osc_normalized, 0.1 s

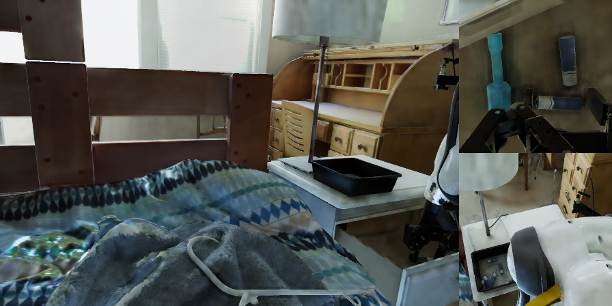R 359 -212 -90, 7 -3 -100, 74 68 3, 63. Camera 280 671 359, 63 -73 -25, -75 -66 4

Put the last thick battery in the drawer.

[0.000, 0.000, 0.000, 0.000, 0.000, 0.000, -0.41]
